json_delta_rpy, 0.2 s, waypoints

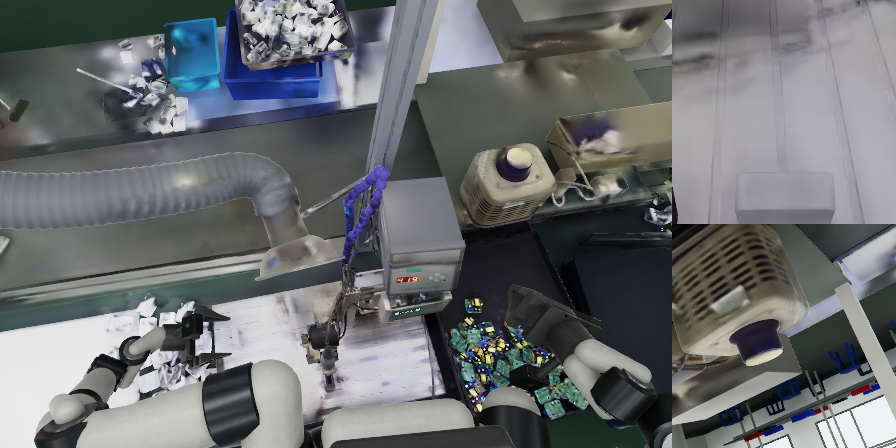R 195 -268 362, 76 -4 -64, 35 86 37, 89. L 257 308 70, 3 -88 -46, -100 -4 1, 77. Camera 24 81 1063, 44 -4 -90, -10 -100 0

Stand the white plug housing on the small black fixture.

{"left": {"position": {"x": 2.6, "y": 0.0, "z": 10.4}, "rotation": {"roll": 9.6, "pitch": -0.3, "yaw": 0.0}, "grip": 0.87}}
